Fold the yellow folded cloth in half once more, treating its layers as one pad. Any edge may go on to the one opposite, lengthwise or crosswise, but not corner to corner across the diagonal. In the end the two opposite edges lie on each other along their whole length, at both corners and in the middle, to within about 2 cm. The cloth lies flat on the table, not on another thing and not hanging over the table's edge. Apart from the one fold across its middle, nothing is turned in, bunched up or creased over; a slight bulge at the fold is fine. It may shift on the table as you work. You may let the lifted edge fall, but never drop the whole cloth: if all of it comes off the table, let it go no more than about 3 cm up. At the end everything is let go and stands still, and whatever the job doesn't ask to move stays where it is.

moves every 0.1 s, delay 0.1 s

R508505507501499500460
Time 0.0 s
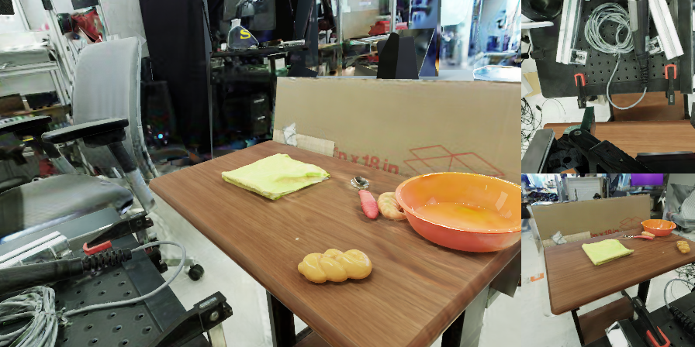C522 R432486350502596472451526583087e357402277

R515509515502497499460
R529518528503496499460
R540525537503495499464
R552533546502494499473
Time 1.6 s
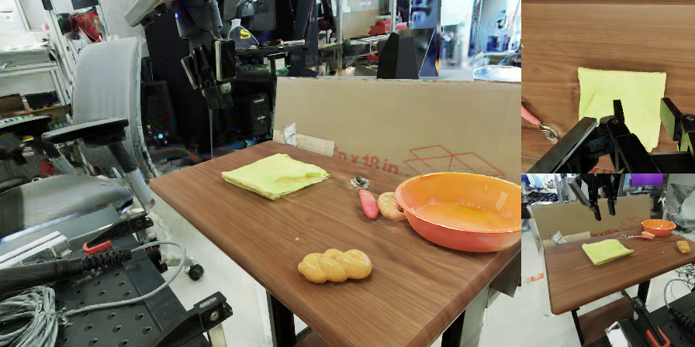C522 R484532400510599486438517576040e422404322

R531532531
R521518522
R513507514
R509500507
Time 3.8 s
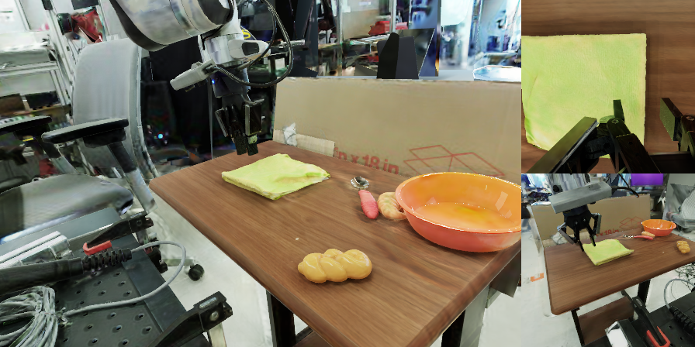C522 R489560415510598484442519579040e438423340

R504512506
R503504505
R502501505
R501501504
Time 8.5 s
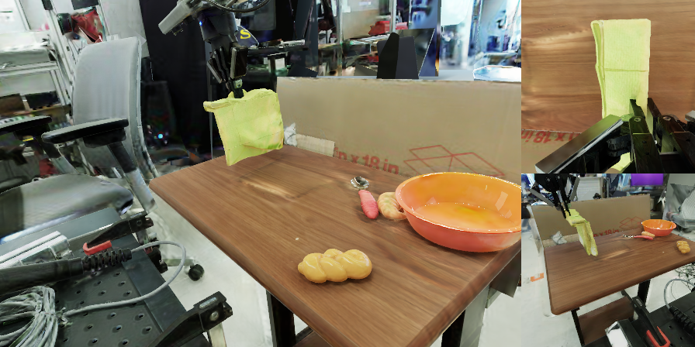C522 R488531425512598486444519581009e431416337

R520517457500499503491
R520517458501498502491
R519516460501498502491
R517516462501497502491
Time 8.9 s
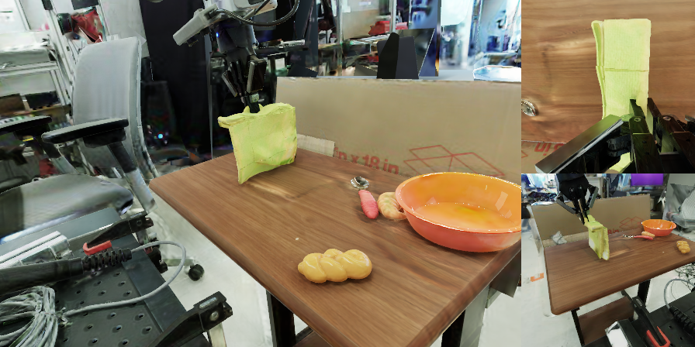C522 R496538414511598485445518581009e434416334

R515516465500497501491
R511519471500497501491
R509521476500497501491
R503523485501497500491
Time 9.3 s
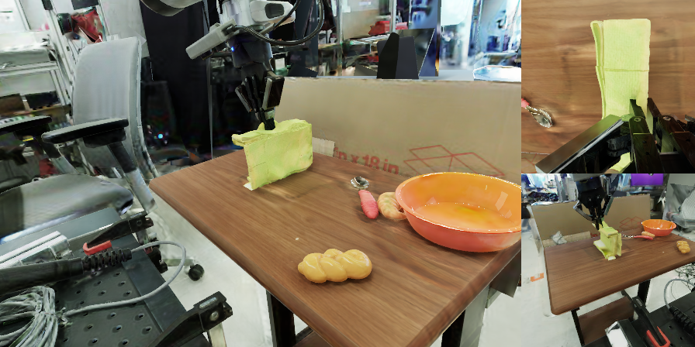C522 R501545405510598485445518581009e437417332

R499524492501497500491
R493524501500497500491
R489523507
R487519512
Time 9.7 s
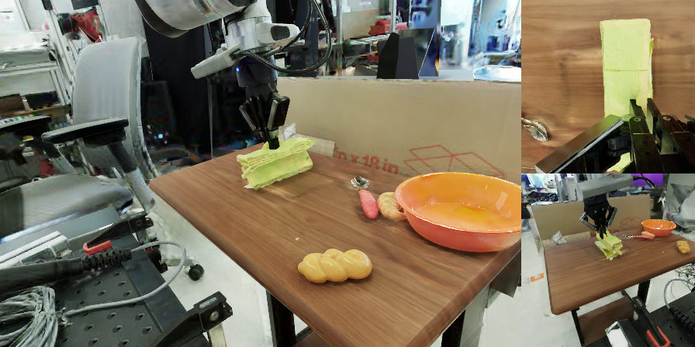C522 R501554404509598485443517580009e439420334

R487515516
R491509516
R493506514
R497504508
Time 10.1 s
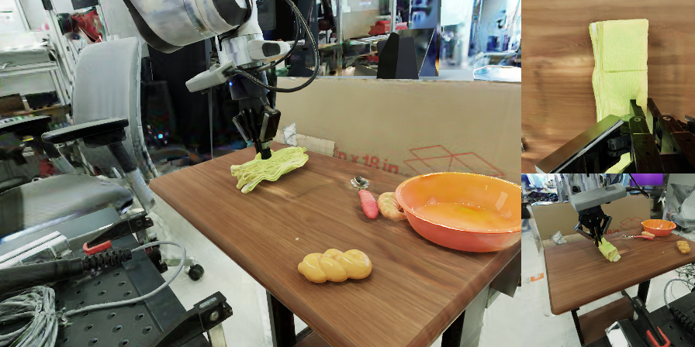C522 R497558409510598485443518580009e440423337

R499503504
hold
R502500500
R502500499
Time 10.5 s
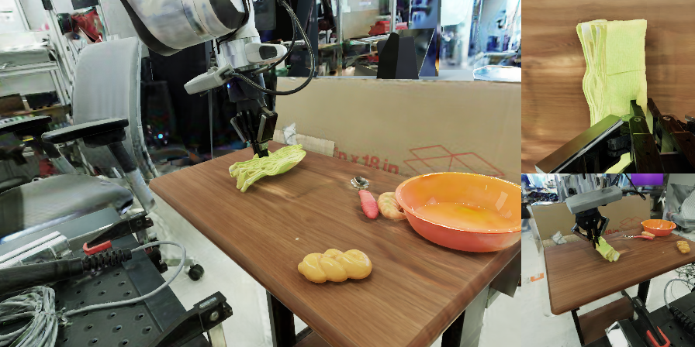C522 R496559410510598485443517580009e440423338

R502499499
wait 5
R497489503
R495478507
R490461513
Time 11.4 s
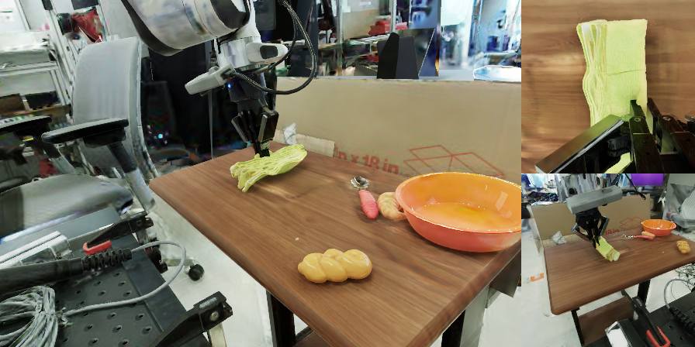C522 R497558410511598486443518580009e439423338

R484446517
R475433523
R469427527
R466430528
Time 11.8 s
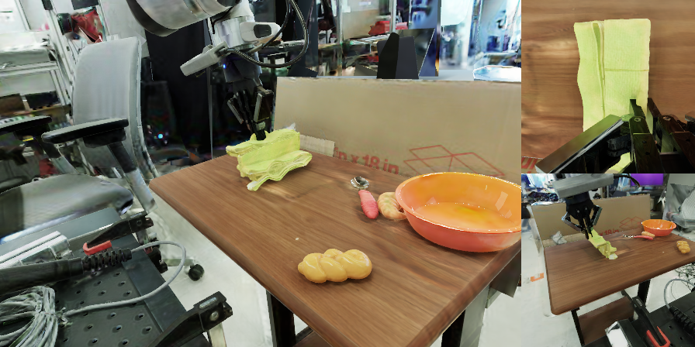C522 R494545418512598486442518579009e435420338

R466437527
R470450521500501503491
R475460516500501503491
R482474507499501504491
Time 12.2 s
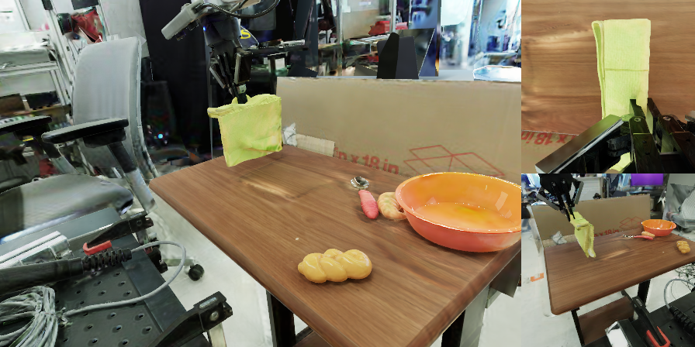C522 R487530427513598487442519579009e430416338

R487483501499501504491
R490489497499501504491
R491491496499501503491
R491491496499501503491
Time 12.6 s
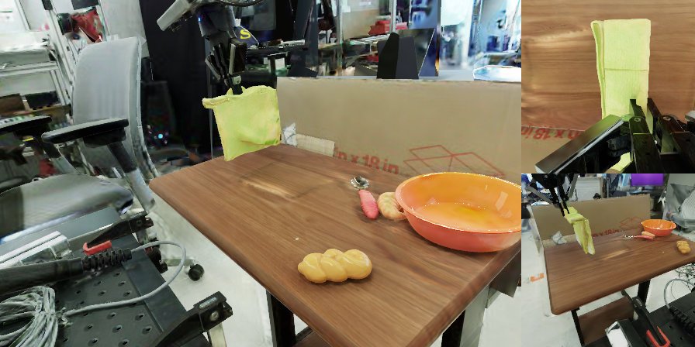C522 R486528428513598486442519579009e429415338

R491491497499501503491
R492491497
R494492498
R496495498
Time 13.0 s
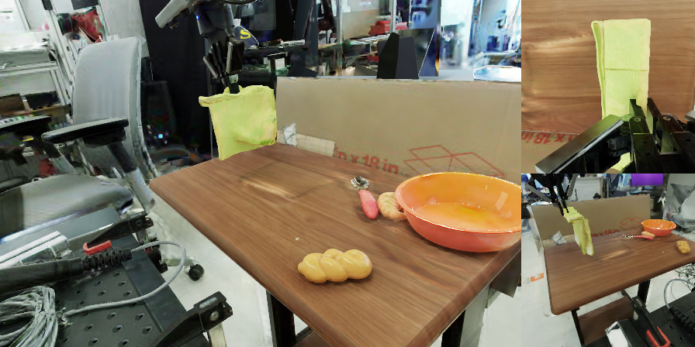C522 R484526428510598485443518580009e429415338

R499497498
R500500498
R500502497
R500502498
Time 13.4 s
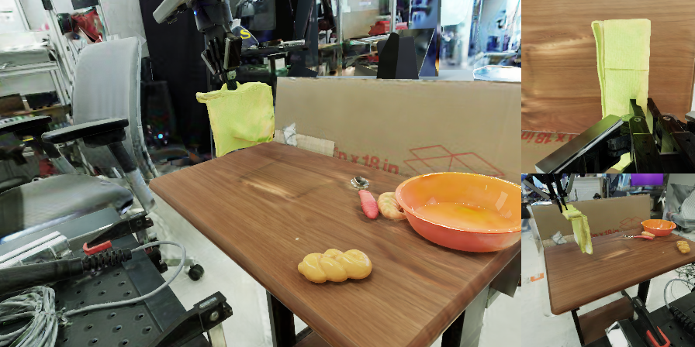C522 R484525428510598485443518580009e428414338

R500502498
R499502499
R499502499
hold
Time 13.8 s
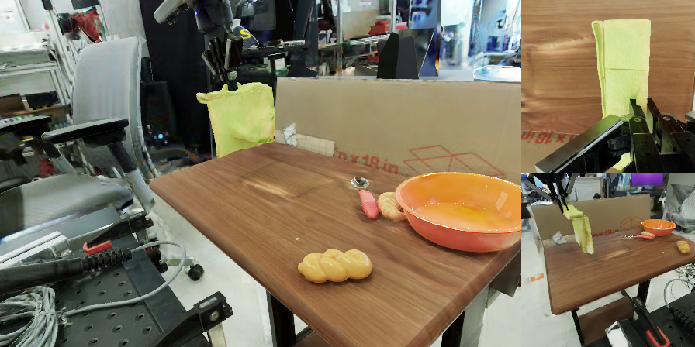C522 R484526427510598485443518580009e428414337

hold
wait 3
R502505499
R504510496
R509515490
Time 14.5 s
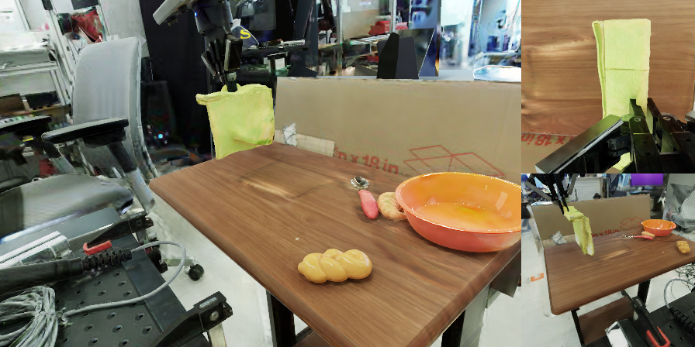C522 R484526427510598485443518580009e429414337

R514518484
R521520476
R526520470
R529518466
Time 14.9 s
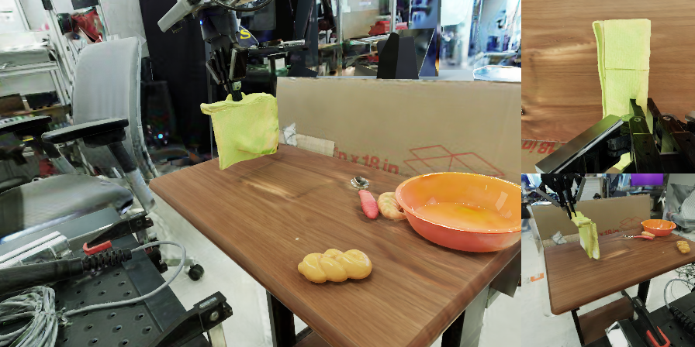C522 R488532421508599485443517580009e430414335

R530516465
R528515465
R527516466
R525518468
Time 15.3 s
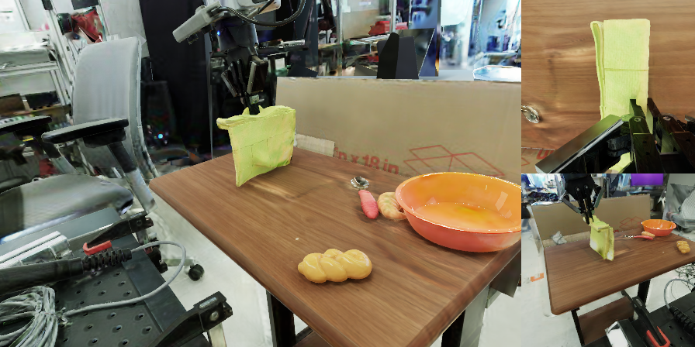C522 R496537410507599485443516581009e433414332

R523520470500498497491
R521522474500498497491
R520525478500498497491
R517526484500498498491
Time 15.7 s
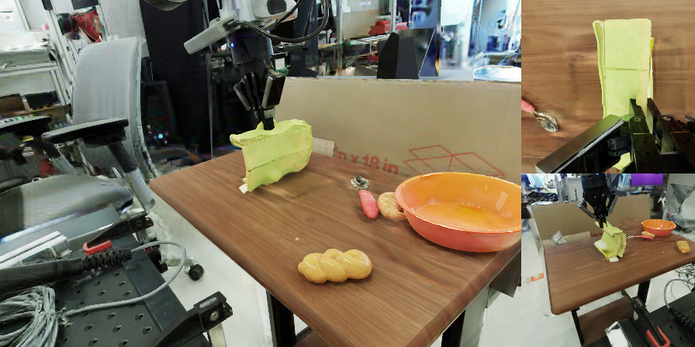C522 R501543401508599486443516581009e435415330

R514527489
R511521495
R509515500499498498491
R508509503499498497491
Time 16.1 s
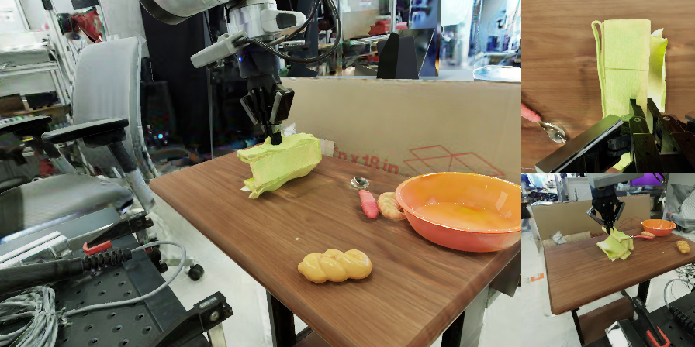C522 R503548397507599486443516581009e437416329

R508506504499498497491
R508505504500498497491
R507505504500499497491
R506505504
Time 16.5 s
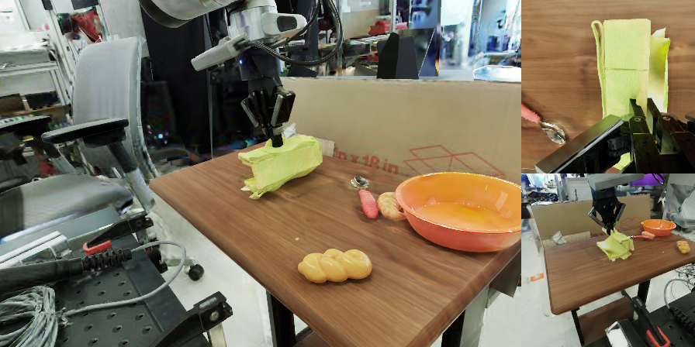C522 R503549398508599486442516580009e438416330

R505504503
R503503503
R503501503
R502499503
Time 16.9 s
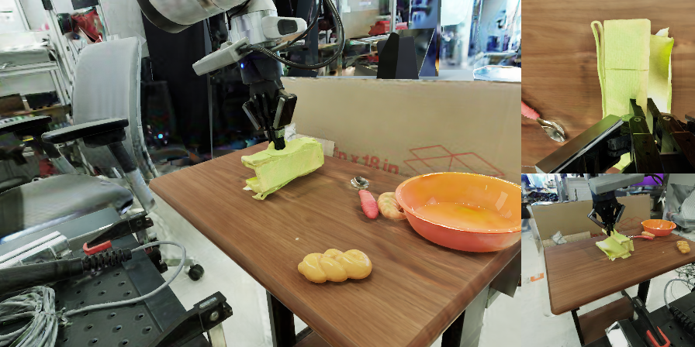C522 R504550398510599486442517580009e438417330

R502499502
hold
hold
hold
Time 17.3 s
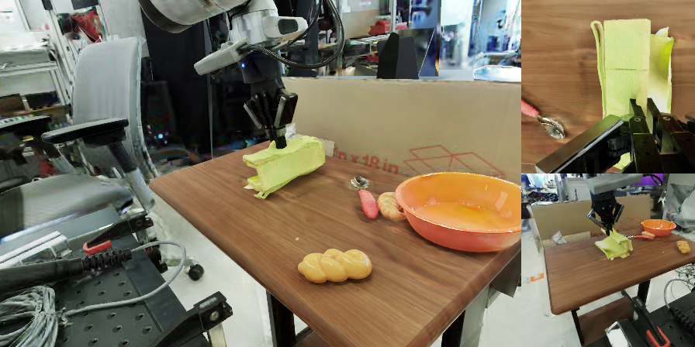C522 R505550399510599486443517580009e438417331

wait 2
R493502507
R488503514
R485514518
R486524518
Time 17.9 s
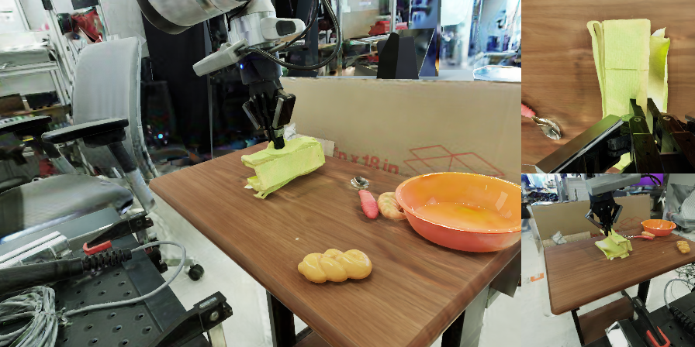C522 R503551401510599486443517580009e438418332

R490527514
R495526510
R500517507
R502509504
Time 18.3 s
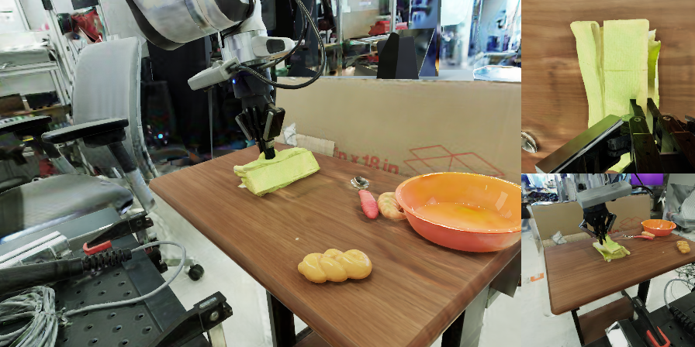C522 R499558404509598485443518580009e439421336

R503503503
R502500502
R502499502
R501499502
